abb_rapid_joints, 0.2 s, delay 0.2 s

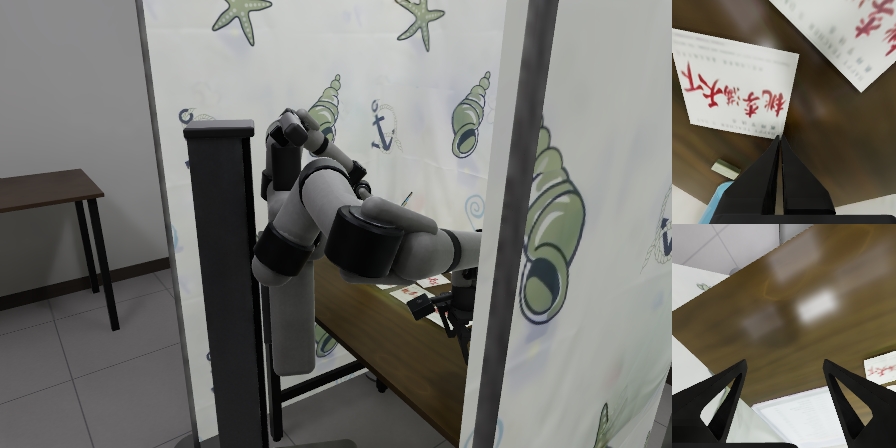R joints -60 83 -60 -127 -30 -52 -67, 342 -214 80, -2 -1 -100, 2 100 -1, 89. L joints -86 79 -109 -77 3 -26 -46, 332 467 13, 4 -9 -100, -99 16 -5, 2. Torso joints 467. Base. Camera -24 -947 616, 15 93 -34, 99 -16 0
T_ROB_R: MoveAbsJ [-59.7,83.1,-60.3,-127.1,-29.5,-52.2,-67.4], vmax, fine, tool0;
T_ROB_R: g_MoveTo 89.0;
T_ROB_L: MoveAbsJ [-85.9,79.1,-108.7,-77.1,3.0,-25.9,-45.7], vmax, fine, tool0;
T_ROB_L: g_MoveTo 2.4;
Set_torso [467.2];
Set_base [0.0,0.0,0.0];

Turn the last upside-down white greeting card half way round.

T_ROB_L: MoveAbsJ [-82.6,73.4,-105.0,-67.9,-8.0,-41.0,-41.0], vmax, fine, tool0;
T_ROB_L: g_MoveTo 1.9;
